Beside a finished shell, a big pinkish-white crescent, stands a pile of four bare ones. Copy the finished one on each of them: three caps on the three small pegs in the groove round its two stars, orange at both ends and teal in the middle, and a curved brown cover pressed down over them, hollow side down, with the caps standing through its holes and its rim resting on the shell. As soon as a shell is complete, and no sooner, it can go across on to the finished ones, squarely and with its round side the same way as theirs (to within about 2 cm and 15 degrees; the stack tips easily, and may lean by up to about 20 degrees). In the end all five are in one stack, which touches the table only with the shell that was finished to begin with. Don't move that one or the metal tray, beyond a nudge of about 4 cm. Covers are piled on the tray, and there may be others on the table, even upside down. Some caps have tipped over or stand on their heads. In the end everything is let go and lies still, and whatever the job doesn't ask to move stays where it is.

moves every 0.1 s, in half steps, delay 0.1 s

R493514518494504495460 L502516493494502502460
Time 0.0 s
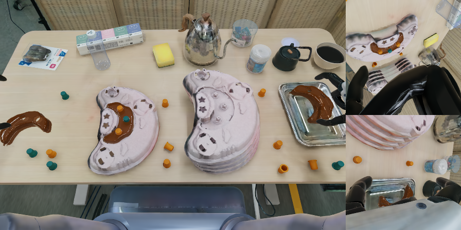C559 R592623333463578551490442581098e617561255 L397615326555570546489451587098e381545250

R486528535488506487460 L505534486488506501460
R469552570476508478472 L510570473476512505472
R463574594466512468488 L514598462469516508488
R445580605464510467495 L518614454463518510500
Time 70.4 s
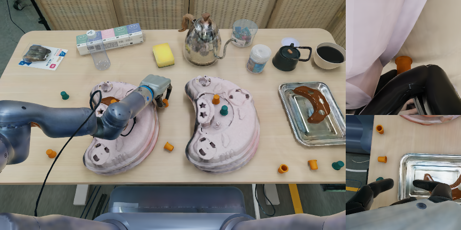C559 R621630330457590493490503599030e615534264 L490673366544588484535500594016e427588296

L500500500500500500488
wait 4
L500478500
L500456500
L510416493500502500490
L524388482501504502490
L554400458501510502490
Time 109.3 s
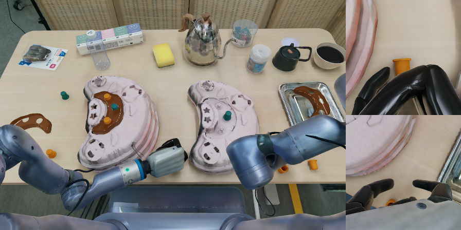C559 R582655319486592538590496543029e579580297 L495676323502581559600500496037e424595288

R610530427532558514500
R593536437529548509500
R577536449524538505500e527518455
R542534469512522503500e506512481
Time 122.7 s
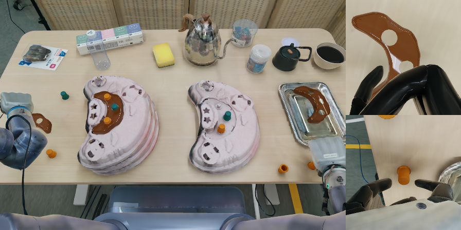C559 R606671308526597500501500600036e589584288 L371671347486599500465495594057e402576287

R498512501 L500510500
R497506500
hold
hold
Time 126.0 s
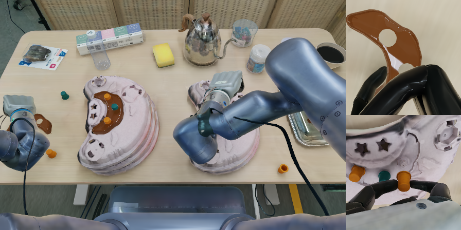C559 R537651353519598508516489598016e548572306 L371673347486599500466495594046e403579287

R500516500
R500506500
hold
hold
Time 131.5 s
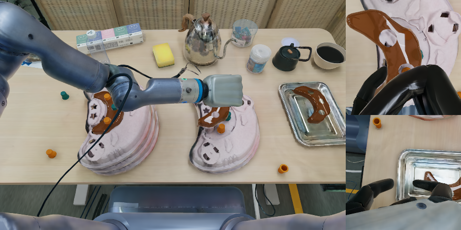C559 R624637329454589495489500599030e613546273 L532640343505599514600495499046e441555312

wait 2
L511508502
L523516501
L535526494
L538534494
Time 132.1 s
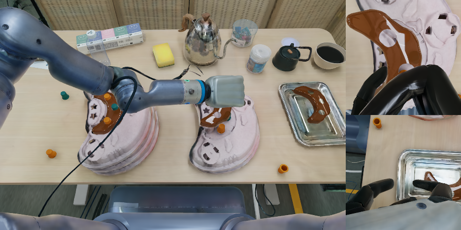C559 R623638329454589495489500599030e613546273 L534642344506599515600494499046e444558311

L526540495
L516538495
L509532496
L506526495
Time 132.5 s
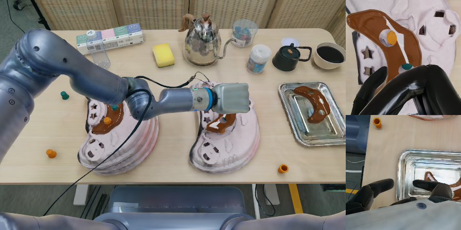C559 R623638329454589495489500599030e613546273 L539650344506599514600494500046e449564310

L503520498
L503516498
L502514499
L502512499
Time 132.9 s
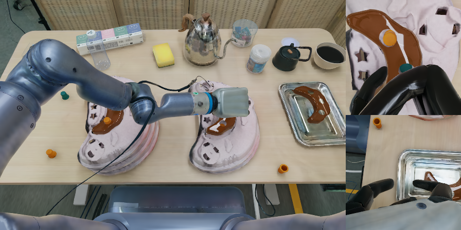C559 R623638329454589495489500599030e613546273 L539654344506599515600494499046e451568309

L502508499
L500508497
L500508497
L499506496
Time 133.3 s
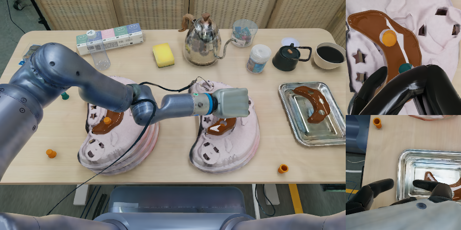C559 R623638329454589495489500599030e613546273 L540655344506599515600494499046e451569309

L496506495
L496508495
L496508495
L498506497
L498506497
L498506494
L500502497
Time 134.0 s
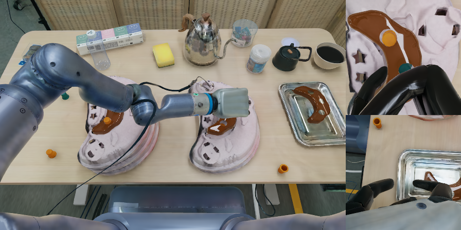C559 R623638329454589495489500599030e613546273 L540655344507599515600494499046e451569309

L500498500500500500490
L499498498
L501498494
L500498497
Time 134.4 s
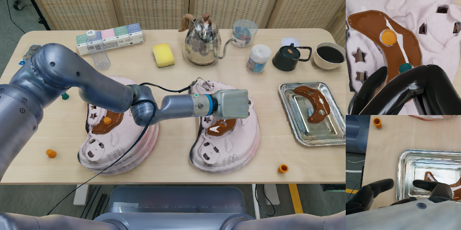C559 R623638329454589495489500599030e613546273 L540655343506599515600494498046e451569309

L500500500
hold
L501502502
hold
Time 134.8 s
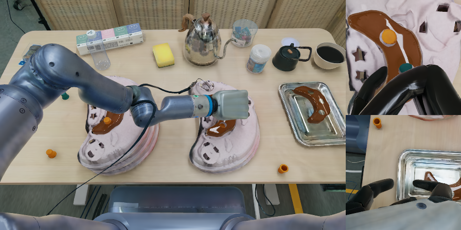C559 R623638329454589495489500599030e613546273 L540655343506599515600494499046e451569309

hold
hold
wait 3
R480510507500500500507 L500498500500500500515
R461520514500500500507 L500498500500500500515
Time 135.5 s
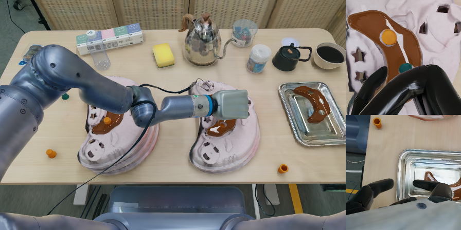C559 R623638329455589495489500599031e613546274 L540655343506599515600494499046e451570308

R419536532500502503505 L500500500500500500511
R390550543 L500500500500500500505
R367556545499500506500 L497478500497496500500
R369558544 L494458502497494500500
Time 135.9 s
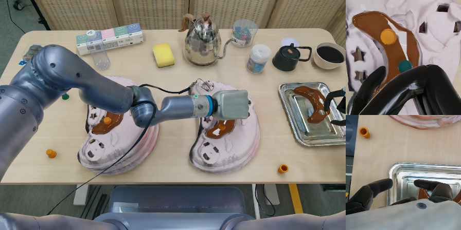C559 R607646335456590496489500599033e610546279 L540655343506599515600494499050e451569309

R369560544 L483458510487472499500
R416536524499502506500 L472482503480464503500
R416534524e485534516 L465488493466450500500
R453524520e492524509 L472488499477460502500
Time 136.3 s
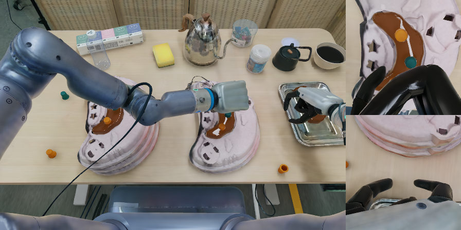C559 R587656342455589496490500599033e605553286 L536648344503600508598496517050e448563310

R432534513498500507500 L462500506472446499500e541454502
R437550516 L448514503462428496500
R435546510 L443514507461418491500
R461532504 L445514506461418487500
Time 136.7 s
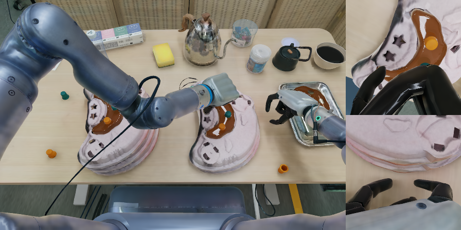C559 R574664345454589495490500600034e602560289 L527648344507599486582502557050e455555311

R488514504 L447516502463418480500
R494504505 L446518497468418476500
R499500506 L449528498473418473500
R498498504 L453538500476420471500
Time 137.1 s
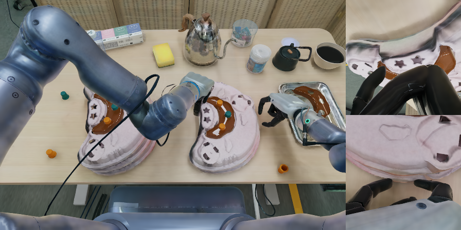C559 R571667345454589495490500600034e600564289 L517651346536590475537511592050e456557310

L472558499483438477500
L490572500491456484500
L507558492494478492500
L509536496
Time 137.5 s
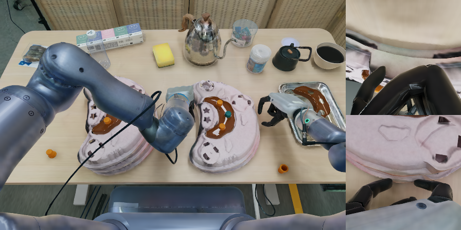C559 R571667346454589495490500600034e600564289 L513662346557581485500518598050e457569308

L509514498
L508504497
hold
hold
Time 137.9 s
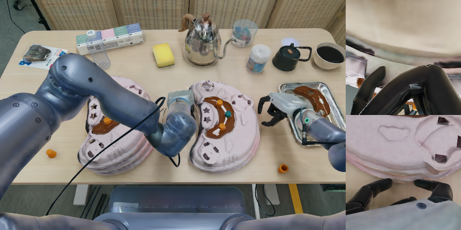C559 R571667346454589495490500600034e600564290 L513666346558580486498519598050e458572306

hold
hold
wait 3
R493502500 L507500500500502500492
R487502499 L514500499500502500492
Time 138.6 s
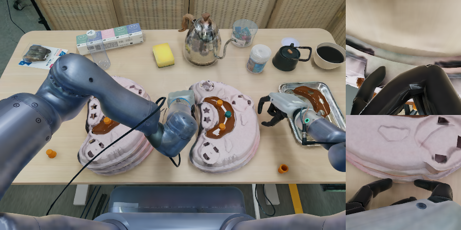C559 R571667346454589495490500600034e600564290 L514666346558580486498519598050e459572306

R476500498500498503500 L518498497500502497500
R473500497500496503500 L518498494499502496500
R468498496501494504500 L520496493500504493500
R458498494500492507500 L527494493500506493500
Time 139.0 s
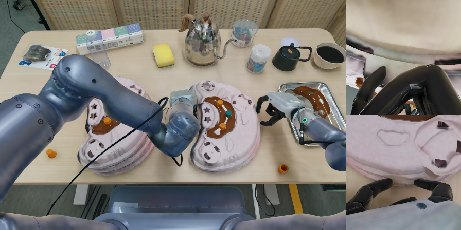C559 R570667346455589496490500600034e599564290 L515665346558580486499518598048e460572306

R460498492498492507500 L526494491500506493500e511488502
R461498491498492507500 L526492491500504493500e512484503
R461492491498494507500 L525486489498506494500
R462488488498494507500 L525482489498506494500
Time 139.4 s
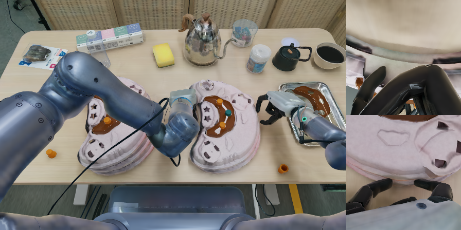C559 R570667347455589496490500599034e599564290 L515665346558580487499517599048e461571306

R461478491500494507500 L525474489498504494500
R460470492500494507500 L523466491498504494500
R461464494498494507500 L524460492498504494500
R461462494498492507500 L524458492498504494500
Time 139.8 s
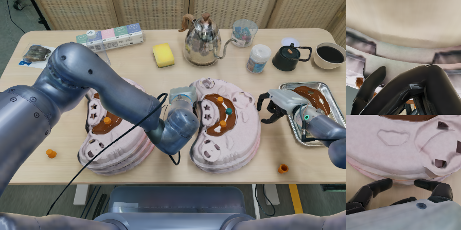C559 R569662346455589496490500600034e600560291 L515661346558581486500517598048e460568308

R461468494500492507500 L524464492498504494500
R462474493500494507500 L524472492500504493500
R462484493499494506500 L524482492500504493500
R462492493499494506500 L524488492500502493500
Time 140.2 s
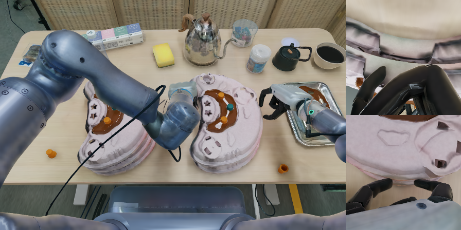C559 R569657346455589496490500599034e601555291 L514656346557581486500517598048e459564309

R462496493499494508500 L524490492498502494500
R462498493499494508500 L526492491497504492500
R464498494499492506500 L527492493498504491500
R464498494499492506500 L528492491498504491500
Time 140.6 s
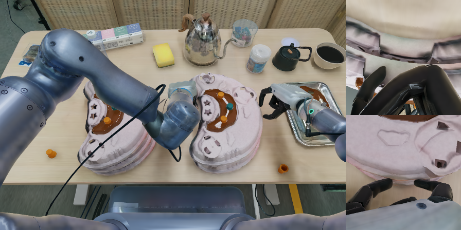C559 R569657346455589496490500600034e601554291 L514655346557581486499517598048e459563309

R465498493499492506500 L528494491500504493500
R465498493499494506500 L528494491500506493500
R464498494499494506500 L527492493500506493500
R464498494500494507500 L527492493500506493500
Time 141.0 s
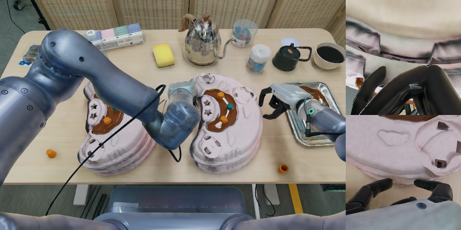C559 R569657346455589496490500600034e601554291 L514655346558581486499517598048e459564309

R462498493499492508500 L527492493498504494500
R462498493499492508500 L526494491498504494500
R464498492499494506500 L527494490498504491500
R464498492499494506500 L528492491498504491500
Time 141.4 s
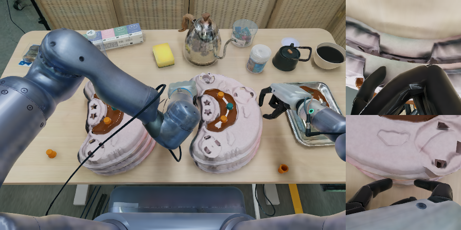C559 R569657347455589496490500599034e601554291 L514655346557581486499517598048e459563309

R464498492499494508500 L527494493498506494500
R462498493499494508500 L527494493498506494500
R464498492499492506500 L528492491498504491500
R464498492499492506500 L527492490498504491500
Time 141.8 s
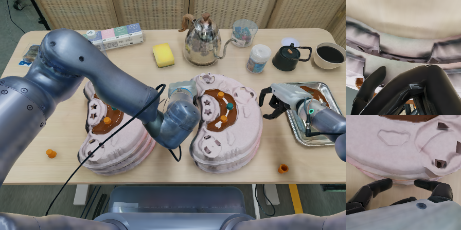C559 R569657346455589496490500600034e601554291 L514655346557581486499517598048e459563309

R462498493498494507500 L526494491498504491500
R462498493498494507500 L526494491500504493500
R456492495500492507500 L520488493500504493500
R451486494500492507500 L514482492500504493500
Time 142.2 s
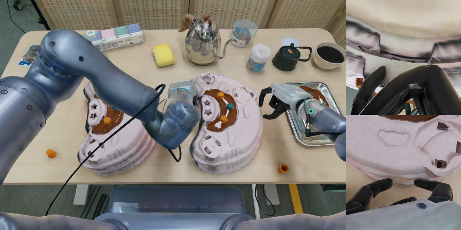C559 R569657346455589495490500600034e601554292 L514655346558580486499518598048e458563309

R432472495500492507500 L494470492500504493500
R415460496499492506500 L478460494500502493500
R396448497499492508500 L458450496500500493500
R383442496499490508500 L445442496500500493500
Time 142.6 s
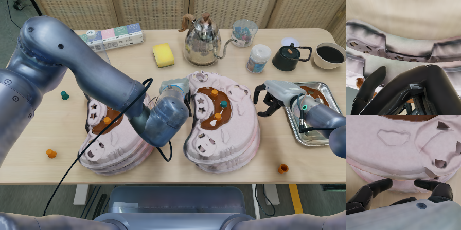C559 R562652346456590495489500599034e598550294 L507650345558580486498518598048e451558311

R373442496500490507500 L436442497500500493500
R370442496500490507500 L433444497501500492500
R366448494499490508500 L429452495502500493500
R364454493499488508500 L426456494502500493500
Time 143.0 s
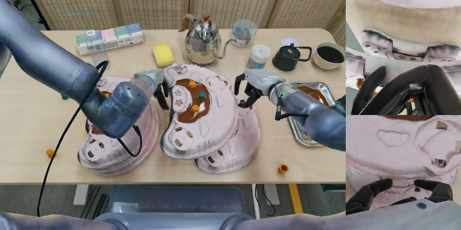C559 R544642348457590495487500599034e590544301 L490640344559580488496518598048e435549311

R362462492499488508500 L424464494500500493500
R361468490498488507500 L424470494500500493500
R360480489498488507500 L422480492501500492500
R358486490500488507500 L421488494501500492500
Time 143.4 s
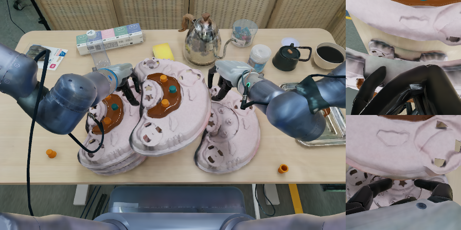C559 R523635349457590493485500599034e575542307 L469634344560579490493518598048e417540304

R358492490499488506500 L422494492500502493500
R360492489499488506500 L424494491500502493500
R360492489499488506500e419518508 L425496488500502493500
R360492489499488506500e421518501 L425498488500502493500
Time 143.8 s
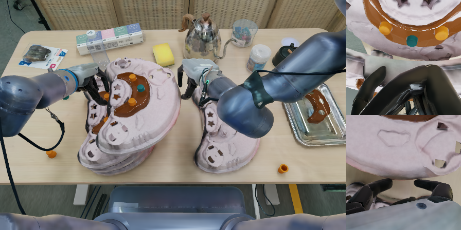C559 R502635349459591492481500598034e558544311 L447633344561579493490517598048e401535292

R366504489499488508500 L430508489500502493500
R373516486499488508500 L435520489498502494500
R401530483498490507500 L462532488498504494500
R420536482496490505500 L483538490498504494500
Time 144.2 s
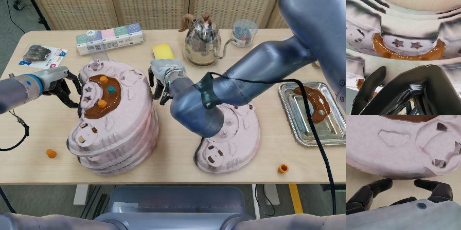C559 R482637351458591492478499598034e544549311 L428636343562578495487517598048e392534280

R448530483496492505500 L511532492498504494500
R463520483496494505500 L525522494500506493500
R470508482498492507500 L532510494500506493500
R470502482498492507500 L531502492497504492500
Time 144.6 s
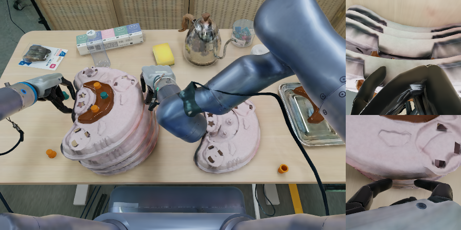C559 R477643351459591491478499598034e539554309 L423642343561579495487516598048e389539277

R473498483496492505500 L532498494497504492500
R473498483496494505500 L532498494497506492500
R473498483498494507500 L532498494498506491500
R471496484498492507500 L532498496500504493500
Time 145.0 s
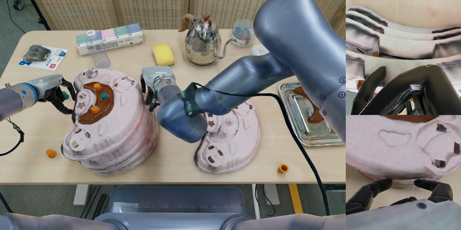C559 R477643350459591491478500597034e539555309 L423643342562579495487517598048e389540277

R471496484499492506500 L532498496500504493500
R473496483498494504500 L534498495498504494500
R473496483496494505500 L534498492497504492500
R471496484498494507500 L534498492497504492500
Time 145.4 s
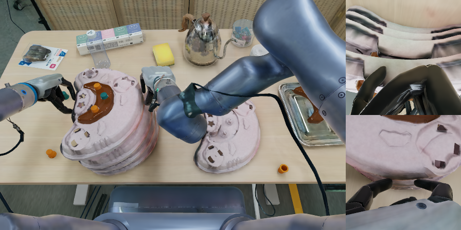C559 R477643350459591491478500597034e539555309 L423642343561579495487516598048e389540277

R472496486498492507500 L534498492498506491500
R472496486498492507500 L534498492498506491500
R472496486498494507500 L534498492497504492500
R472496486499494506500 L532498494498504494500
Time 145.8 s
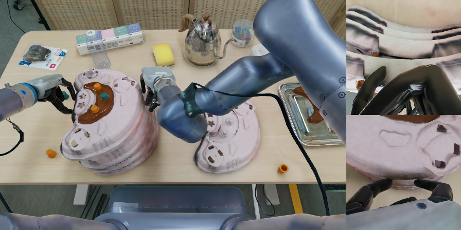C559 R477643350459591491477500597034e539555309 L423643343562579495487516598048e389540277

R472496486499494506500 L534496495500506493500
R471496484498492507500 L532498494498506491500
R471494484498492507500 L532498494497504492500
R472494486498494507500 L532498494498504494500
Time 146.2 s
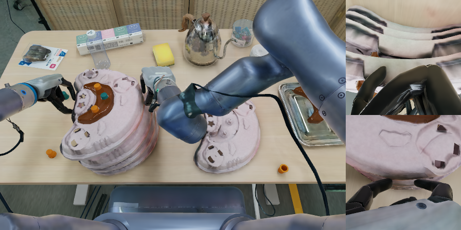C559 R477644350459591491477500597034e539555309 L423642343562579495487516598048e389540277

R474496485498494507500 L532498494498504494500
R473500487504490502500 L536508488505502489500
R475504489509486498500 L539518486509498486500
R476510488506488501500 L538522487506500488500
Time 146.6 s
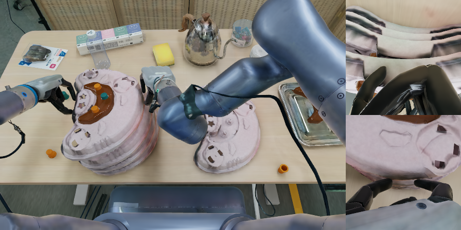C559 R477644351460591492476498597034e539555309 L423644342562578498486514598047e388542276

R476514488501492504500 L538516494501504492500
R477516485499494506500 L536514498500506493500
R476518481496492505500 L535514497500506493500
R476514481496492505500 L536510496500506493500
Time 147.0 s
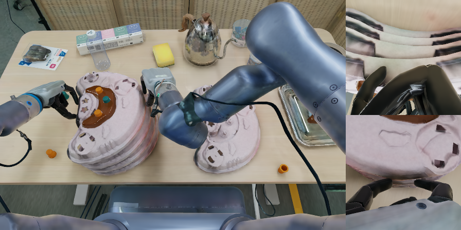C559 R478647351461592495475495597034e538558309 L424648342563577501485512598047e387549275

R477510482496494505500 L538508494498504491500
R479506481496494505500 L538504494500504493500
R479504481496492505500 L539500496500506493500
R479504481496492505500 L538498494497506492500
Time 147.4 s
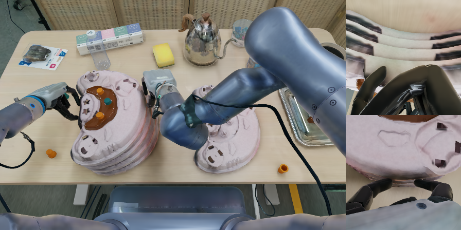C559 R478648352461592495475495597034e538559308 L425650342564577501484511598047e387551275

R476502481496494505500 L536498496497506492500
R484502485498496504500 L528498497498504494500
R489502488 L519498496499504496500
R494502492498498501500 L512500499500502497500
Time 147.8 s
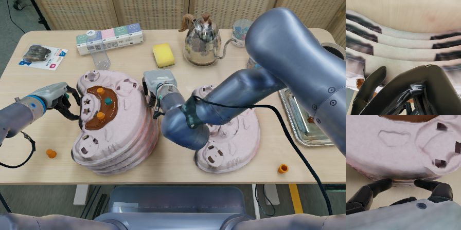C559 R479648352461592495475494597034e538560308 L425650342563577501484512598047e387551275

R500504497499500498500 L504500499502500499500
R509502498 L496500498
R514500499 L489502495
R513500501 L490502497
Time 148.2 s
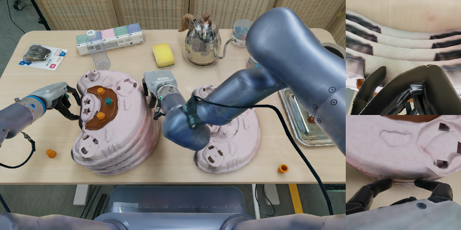C559 R479648351461592494474495596034e539560308 L425650342564577501485511598047e387552275

R507500502 L493500498
hold
L496500498
hold
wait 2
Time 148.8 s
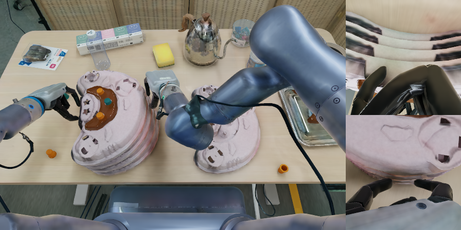C559 R480648351461592494474495596034e540559309 L424650342564577501485511598047e387551274

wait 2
R514486499498500501506 L485486496
R530472500498500501506 L471472494
R575474484500506503500 L441490464503508510500
R610482464499512506500 L425514431506516518500
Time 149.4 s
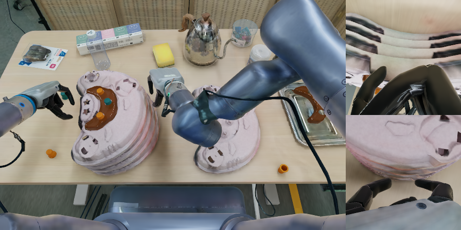C559 R485645350460591494475496597037e545556310 L419647340563577501486510598047e385549269

R628502448496516508500 L419544410508518521500
R626512445496514508500 L425558411511518525500
R628524438496514508500 L448566422507516520500
R625526438496516508500e594548473 L462560441508512514500
